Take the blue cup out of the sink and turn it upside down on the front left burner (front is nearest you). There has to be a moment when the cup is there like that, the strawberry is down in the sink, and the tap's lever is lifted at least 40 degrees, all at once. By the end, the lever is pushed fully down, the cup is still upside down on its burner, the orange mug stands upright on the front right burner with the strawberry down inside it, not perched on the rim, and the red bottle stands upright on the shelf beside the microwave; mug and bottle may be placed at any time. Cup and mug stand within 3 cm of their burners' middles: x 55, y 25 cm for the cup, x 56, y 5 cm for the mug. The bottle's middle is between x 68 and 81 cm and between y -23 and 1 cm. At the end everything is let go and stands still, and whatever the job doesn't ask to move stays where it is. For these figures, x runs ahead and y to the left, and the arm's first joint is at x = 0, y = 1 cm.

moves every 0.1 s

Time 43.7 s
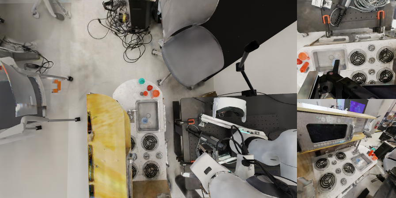C587 R551645198505600497499497400088e666558198

R496508505502497498482
R492515509504493497482
R483534521510484493485
R473549531514477490495
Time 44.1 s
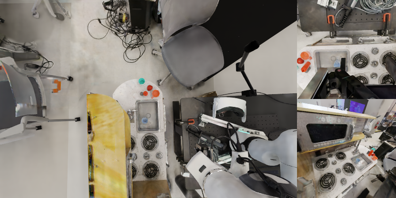C587 R550650201509600503506502400070e661557198

R465561537517472487500
R460567539518469484500
R457569540518468483500
R455569540518467483500
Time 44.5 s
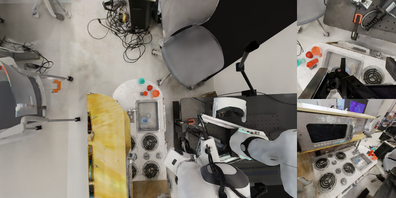C587 R542669213519595526536518409070e638555198

R455568541518467484500
R455567541518467484500
R456567541518468484500
R455567541517468484500
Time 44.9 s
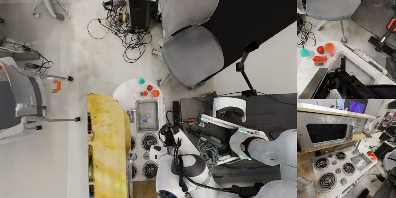C587 R532687224521585548563526427070e615559198

R455568540517468484500
R455568541517468484500
R455569542518469484500
R455569542518469484500
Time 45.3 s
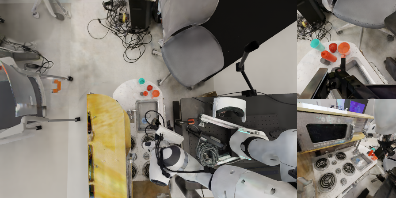C587 R521709238513569571588525460070e591573198

R454569541518468484500
R453569540518468484500
R454567539518469485500
R455566537518470485500
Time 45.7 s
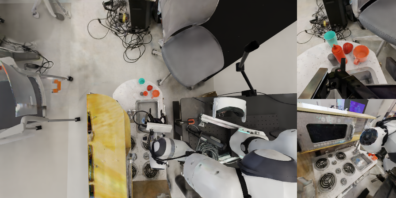C587 R510728250498554584599515493070e574591196

R459558532516473487500
R463550527514476488500
R470536519510482491500
R476525513507487494500
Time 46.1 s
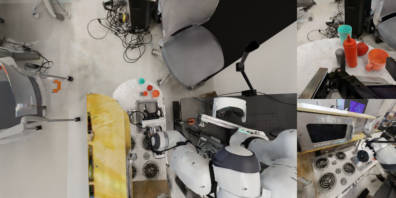C587 R503743258484542589599503516070e565608194

R482513507504492496500
R487505503502495497500
R491501501501496498500
R493499500500497498500
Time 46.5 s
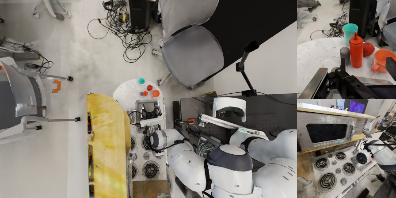C587 R500745259482540590598501519070e564612193

R496499500500497498500
R497500500
R498500500
hold
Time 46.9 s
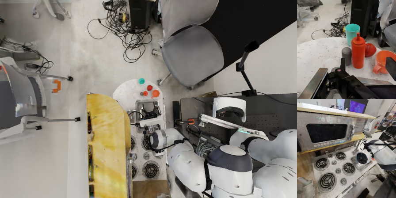C587 R499745259480541589598500521070e564612193

hold
hold
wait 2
R499502507
R497505514
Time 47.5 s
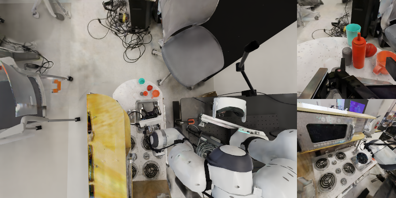C587 R499745260480541589598499522070e564612193

R493510530
R489516543
R488519547
R488521546
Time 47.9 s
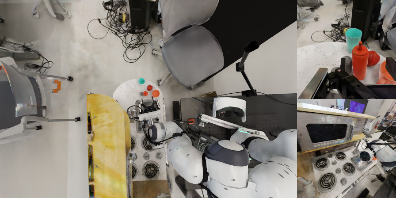C587 R497747270480540589597499522070e563616197

R489518534
R490514522
R492510511
R494506504
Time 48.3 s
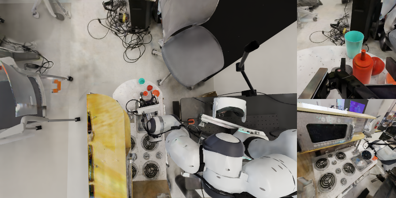C587 R495750278480540589598499522070e562621201

R495504501
R497503501
R498503501
R499503501
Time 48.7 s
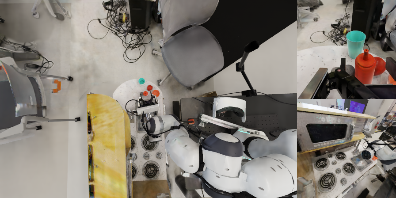C587 R494751278480540589597499522070e562622201

R499503501
R500503501
R500502501
hold
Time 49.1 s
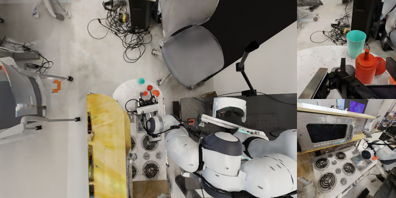C587 R494751278480541589598499522070e562622202

hold
hold
hold
hold
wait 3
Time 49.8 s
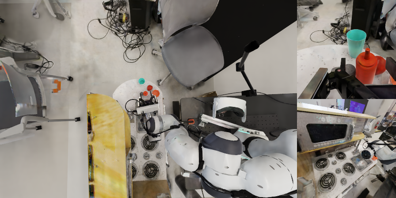C587 R494752278480541589598500522070e562622202

R501499500500500500460
R501499500500500500460
R501499500500500500460
R501499500500500500460
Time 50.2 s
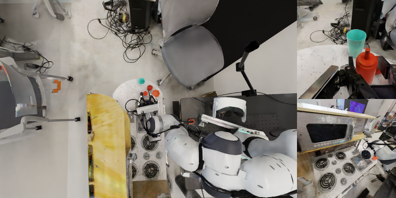C587 R494752278480541589598500522041e562622202

R501499500500500500460
R501499500500500500464
R501499500500500500468
R501499500500500500468
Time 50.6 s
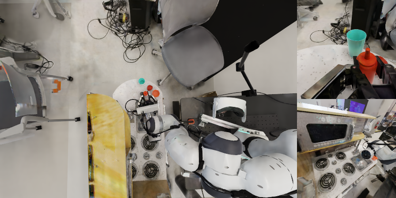C587 R494752278480541589598500522032e562621202

R501499500500500500468
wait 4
R502489500
R502478500
R502454494500498500490
R502432489500495500490
R501420473500487500490
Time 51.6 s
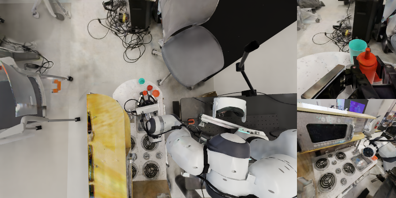C587 R492741277477540589597500525032e564613201

R502416457499480500490
R504421443499475500490
R507425436498472501490
R507429434498471501490
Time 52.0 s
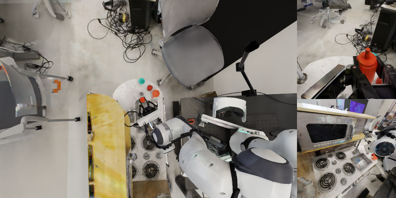C587 R489719262454540579586498551032e574592196

R507430435498471501490
R505430436498471502490
R503429437497471502490
R498430439497472502490
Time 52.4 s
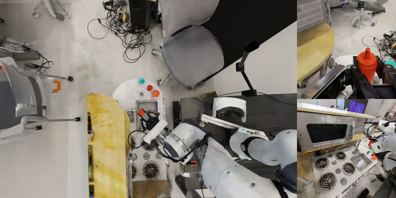C587 R488701242431541559564497577032e588575194

R492431441497472502490
R475446453498478502490
R459460464498484502490
R444481477498492502490
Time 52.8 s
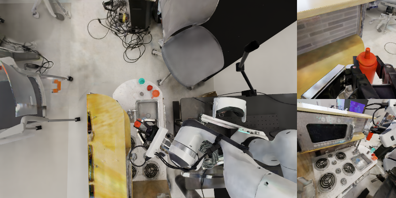C587 R482685229419541541545499589032e599567195

R433496486499496501490
R438512493
R447524498
R463528501
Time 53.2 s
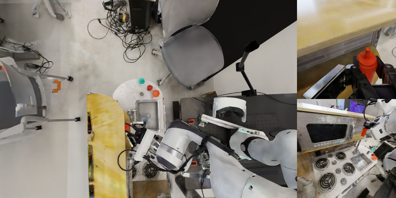C587 R468685226417540538541499591032e592571194

R475526501
R483518501
R487511501498502501490
R488505500497502501490
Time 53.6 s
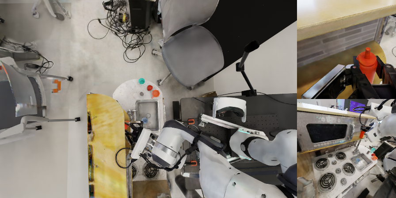C587 R466690226417541538541497591032e587575193

R489502500497502502490
R490502500497502502490
R490502500497502502490
R490502500497502502490
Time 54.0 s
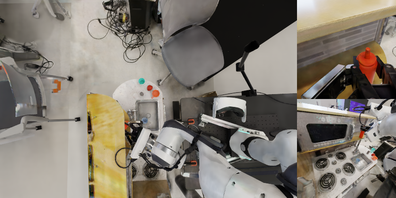C587 R465690226417541538541498591032e587576193

R491502500
R494503500
R497503500
hold
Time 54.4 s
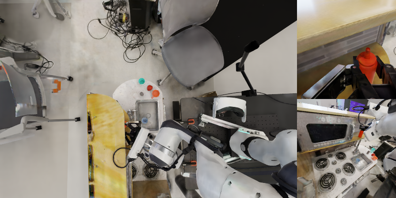C587 R462690226417540539543501591032e586577193

hold
R502502500
R502502500
R502502500
R502502500
R502502500
R502502500
R502502500
R502502500
R502502500
R502502500500500499533
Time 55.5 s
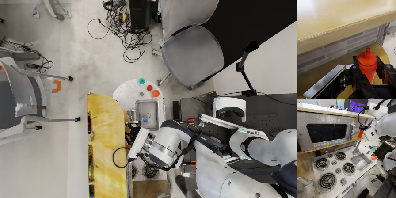C587 R462690226417540539543501590032e586577193

R502501500500500499533
R502501500500500499533
R499498501501500500524
R498494500501500501515
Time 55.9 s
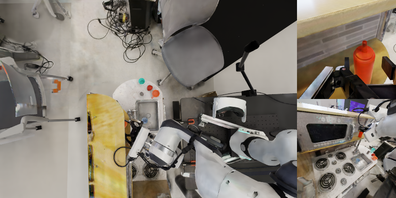C587 R464693226418542539543501590061e585577193

R497492500501500502505
R497492500
R497492500
R498493500
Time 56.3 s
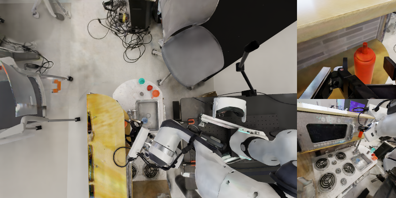C587 R463692226418542539543501590064e585577193

R499494500
R500496500
R501498500
R501499499
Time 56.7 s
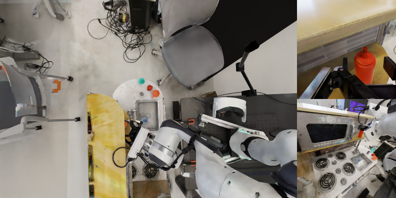C587 R462691227417541539543501590064e586577193

R511499495
R520499490
R541499481500500499500
R559499473500501499500
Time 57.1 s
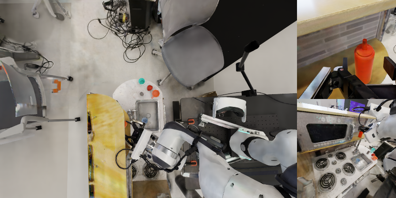C587 R468691224417541539543501590064e588575193

R563518474497508496520
R561537478495514494520
R548558487493519491518
R534572494492521490508
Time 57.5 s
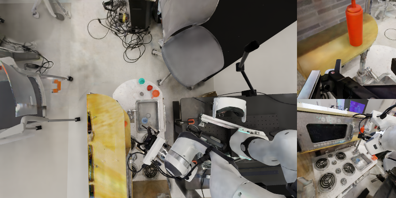C587 R485702217427549547556504583084e591573189

R524582499491522489500
R517588501490523489500
R511592500490523489500
R508594498489523489500
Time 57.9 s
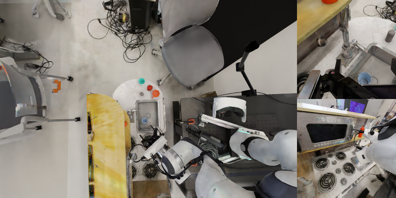C587 R494724216446561558575504566084e581583186

R507594498488522489500
R506594497487521489500
R503583498488518491500
R501574498489516492500
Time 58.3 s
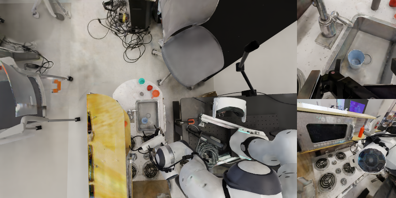C587 R500747216467571562589501546084e571597187

R498556497491511495500
R495543497493507496500
R493528497495503498500
R493518497496501499500
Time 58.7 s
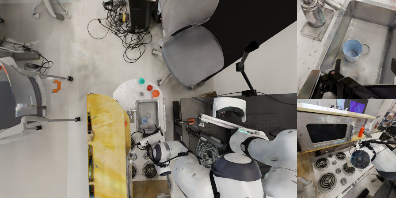C587 R501757216475575562592499538084e567605188

R493513497496500500500
R494510497496500500500
R495510497497500499500
R496510498497500499500
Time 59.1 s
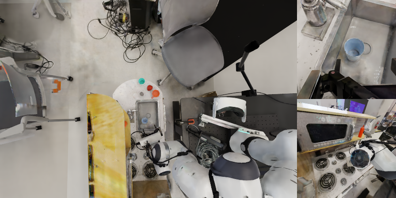C587 R500758216475575561593500538084e566606189

R497510498
R498508499
R498505500
R499502500
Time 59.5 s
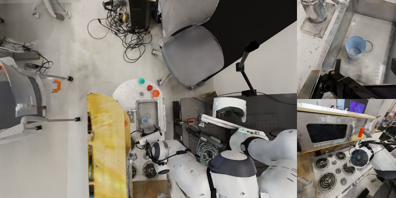C587 R499761215476577559592500538084e566608190

hold
R500498499
R501498499
R501498500
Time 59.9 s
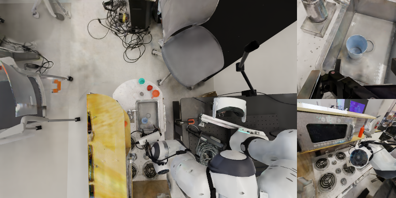C587 R499761215476577559592500538084e565609190

R501498500
R501498501
R501498501
R501498501
R501498501
R501498501
R501498501
R501498501
R501498501
R501498501
R501498501
R499504505
R497510510
R492523520
R487537528
R483545530
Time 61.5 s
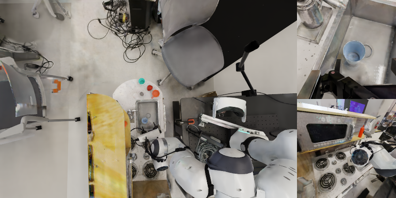C587 R498764221477576560593499537084e564611191

R481548528
R482542519
R484533512499497502500
R486523504499497502500
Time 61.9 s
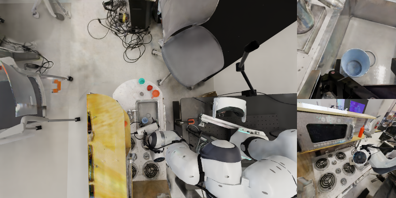C587 R496773228478577560593498536084e562620195

R488516500499497502500
R490511498499497502500
R492510498
R494510498
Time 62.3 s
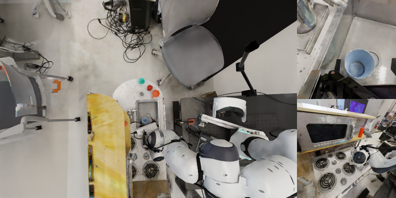C587 R495774228477577560593499537084e562622195

R494510499
R496509499
R497507500
R498504500
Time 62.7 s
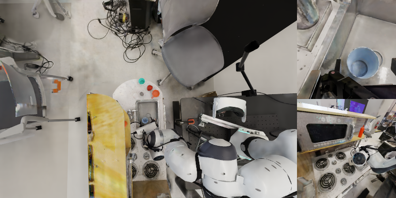C587 R494776228475577559592499539084e561624195

hold
hold
hold
R501498500
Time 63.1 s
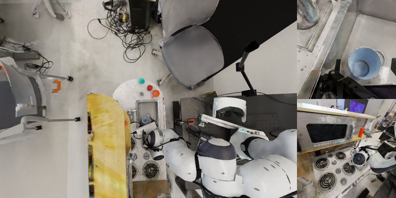C587 R493776228475577559592500539084e561625195

R501498500
R501498500
R501498500
R501498500
R501498500
R501498500
R501498500
R501498500
R501498500
R501498500
R501499500
R502499500
R502499500
R502499500
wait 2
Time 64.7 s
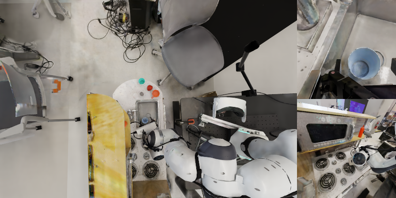C587 R493776228475577559592501539084e561625195

hold
hold
hold
R500501499500500500460
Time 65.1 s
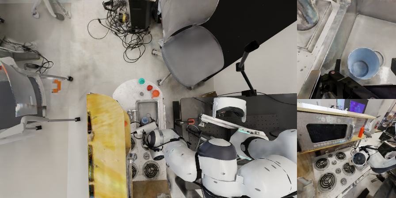C587 R493776228475577559592500538083e561624195

R500501499500500500460
R500501499500500500460
R500501499500500500460
R500500499500500500460
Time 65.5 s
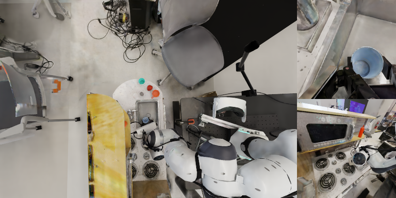C587 R493776228475577559592500538049e561624195

R500500499500500500460
R500501499500500500460
R500501499500500500460
R500501499500500500460
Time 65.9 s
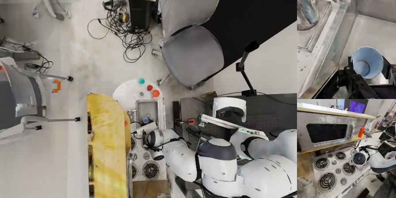C587 R493776228475577559592500538048e561624196

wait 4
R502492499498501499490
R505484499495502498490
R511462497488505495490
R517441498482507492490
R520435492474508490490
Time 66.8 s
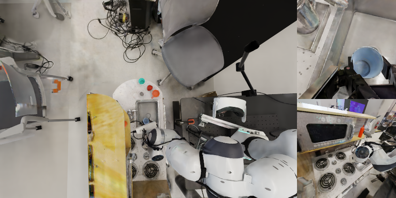C587 R495769226481584551594501533048e563616201

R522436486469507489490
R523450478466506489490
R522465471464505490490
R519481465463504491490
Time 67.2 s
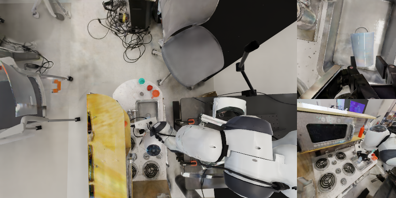C587 R500755218493598520597501525035e572602220

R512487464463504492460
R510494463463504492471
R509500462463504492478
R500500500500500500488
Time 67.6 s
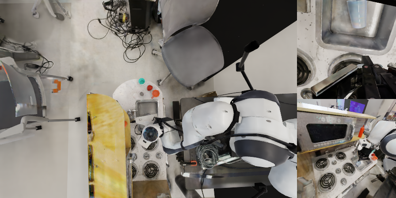C587 R503751208501599487598502519001e579603237

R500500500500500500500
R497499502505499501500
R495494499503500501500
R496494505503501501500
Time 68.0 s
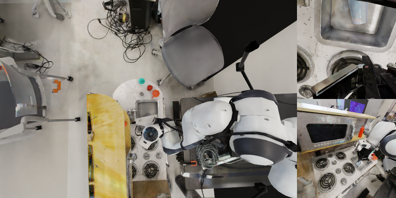C587 R503751206501599487598502521000e579603238

R498497509503502500500
R500498509502502500500
R500499508502502500500
R500499506
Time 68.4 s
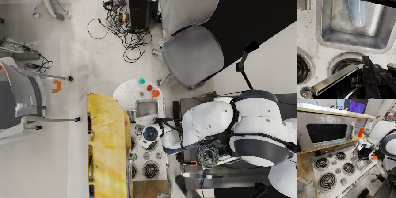C587 R503751208500599488598502521000e579603237

R500499503
hold
hold
hold
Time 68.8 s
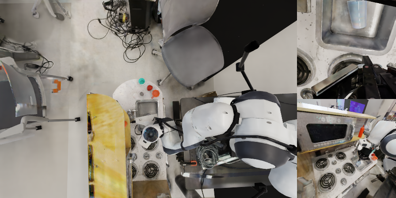C587 R503750209500599489598502520000e579602236

hold
hold
hold
R498505505504499500540
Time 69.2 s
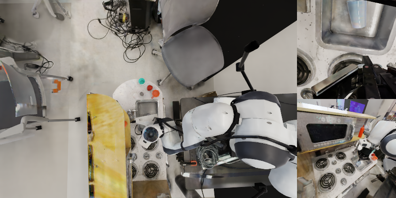C587 R503750209500599489598502520000e579602236

R496509510508498500540
R492519520517495500540
R486526528525493500540
R483527529527493501540
